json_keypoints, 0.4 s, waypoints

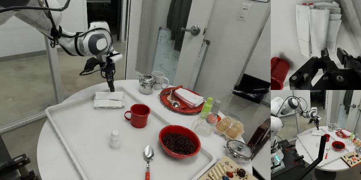R 697 302 78, 11 -17 -98, 62 78 -7, 24. Camera 179 -327 576, 64 57 -52, 70 -71 9
{"arm": {"points": [684.2, 322.5, 195.2, 683.8, 284.2, 79.3, 711.0, 318.9, 76.2]}}

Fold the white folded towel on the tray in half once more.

{"arm": {"points": [658.2, 322.8, 272.6, 643.9, 271.0, 155.0, 703.6, 346.7, 153.9]}}
